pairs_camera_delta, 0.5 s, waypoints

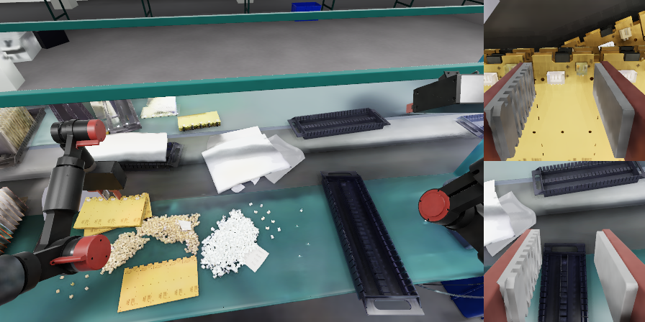R 387 -115 499, -1 -5 100, 100 0 1, 29. L -435 117 773, -3 63 78, 100 -2 5, 32. Base. Head 0 45. Camera 685, 0 -71 -70

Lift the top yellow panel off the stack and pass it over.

R: position x=+0 y=+0 z=+0 rotation rx=+0.1 ry=+0.0 rz=+0.0 grip=-1 | L: position x=+0 y=+2 z=+4 rotation rx=+0.4 ry=+0.1 rz=-0.2 grip=-1 | base forward=+0 left=+0 turn_left=+0.0 | head pan=+0.0 tilt=-0.1
